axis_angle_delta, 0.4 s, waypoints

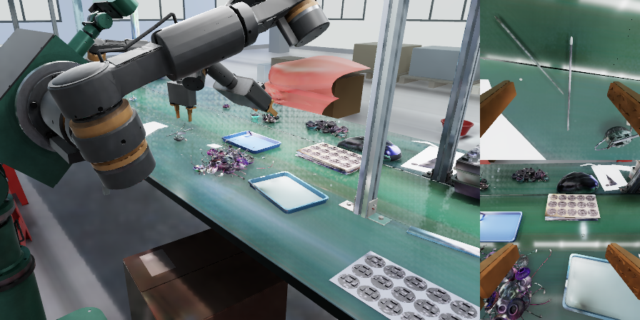R 537 -148 219, 79 0 -61, 0 -100 0, 71. L 621 443 60, 3 0 -100, 14 -99 0, 72. Camera -172 -891 479, 59 71 -38, 77 -64 0

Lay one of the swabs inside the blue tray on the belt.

right position: -0.1 0.2 -0.2; rotation: -0.67 -0.24 0.71 0.2; gripper: 7.2
left position: 0.1 -1.1 -2.8; rotation: 0.09 1.00 0.03 1.1
